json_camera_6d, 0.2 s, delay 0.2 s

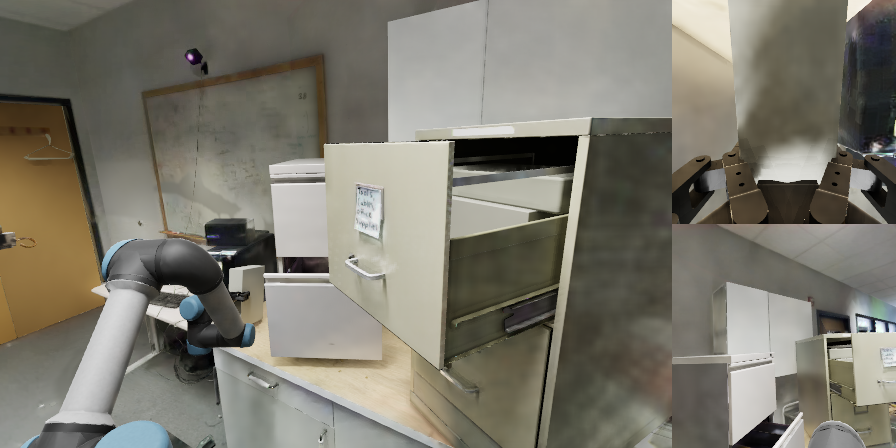R -389 282 1358, 28 3 96, -96 -2 28, 54. Camera 749, -4 -97 -24
{"arm": {"position": [-0.389, 0.282, 1.358], "rotation": [-0.033, 0.999, -0.026, -0.959, -0.024, 0.282], "gripper": 0.054}}

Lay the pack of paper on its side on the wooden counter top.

{"arm": {"position": [-0.394, 0.300, 1.344], "rotation": [0.004, 0.996, 0.091, -0.958, -0.022, 0.285], "gripper": 0.015}}
